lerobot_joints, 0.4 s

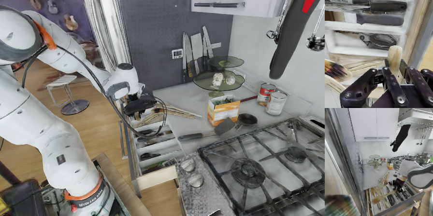R joints -5 -14 37 -156 34 152 -69, 373 217 28, 9 20 -98, -94 35 -1, 24. Camera 44 -478 590, 49 66 -57, 75 -65 -10
{"j1.pos": -5.3, "j2.pos": -14.4, "j3.pos": 36.5, "j4.pos": -156.5, "j5.pos": 34.3, "j6.pos": 152.0, "j7.pos": -68.8, "grip.pos": 28}

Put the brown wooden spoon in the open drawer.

{"j1.pos": -4.8, "j2.pos": 8.0, "j3.pos": 36.1, "j4.pos": -157.8, "j5.pos": 24.4, "j6.pos": 174.5, "j7.pos": -62.0, "grip.pos": 0}
